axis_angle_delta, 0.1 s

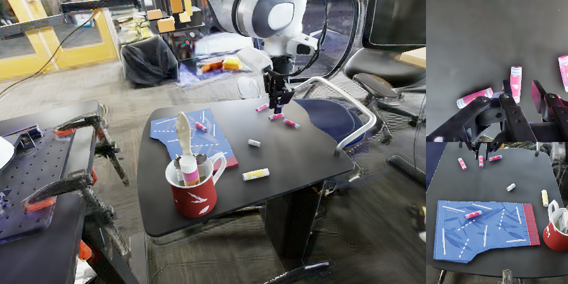R 693 114 39, -1 0 -100, 1 100 0, 27. Camera 355 -441 414, 18 77 -61, 95 -30 -9

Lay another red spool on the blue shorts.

position: 0.0 0.0 -0.3; rotation: -0.23 -0.97 0.07 0.3; gripper: 2.7
